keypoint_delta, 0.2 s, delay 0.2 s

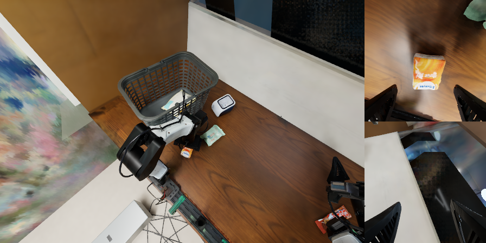R 499 454 146, -9 -29 95, 23 -94 -27, 72. L 29 753 315, -1 100 0, 96 1 -29, 80. Camera 819, 0 85 52, 100 0 0

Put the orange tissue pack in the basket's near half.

R500500500500500500500500500 L502503501495500500503501495
